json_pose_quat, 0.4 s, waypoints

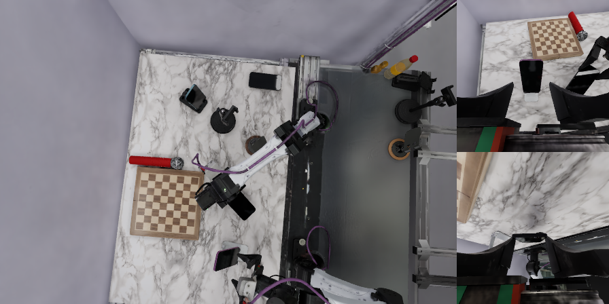R 313 35 98, -3 11 -99, -67 -74 -7, 71. L 277 278 200, 90 -13 -41, -14 -99 1, 87. Camera 333 -54 1054, 1 -8 -100, -100 -8 0
{"right": {"position": [0.313, 0.035, 0.098], "rotation": [0.048, -0.932, 0.359, 0.034], "gripper": 0.071}, "left": {"position": [0.277, 0.278, 0.200], "rotation": [0.042, 0.837, -0.054, 0.542], "gripper": 0.087}}

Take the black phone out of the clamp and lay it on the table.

{"right": {"position": [0.287, 0.075, 0.065], "rotation": [0.061, -0.919, 0.367, 0.130], "gripper": 0.030}, "left": {"position": [0.279, 0.279, 0.195], "rotation": [0.038, 0.843, -0.056, 0.534]}}
